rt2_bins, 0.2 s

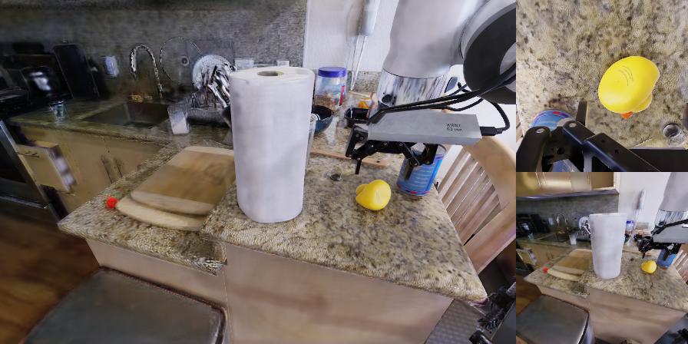R 459 167 81, 9 -14 -99, 76 65 -2, 85. Camera 236 612 365, 71 -46 -53, -55 -83 -2

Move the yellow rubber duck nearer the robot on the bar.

1 128 128 128 128 128 128 1
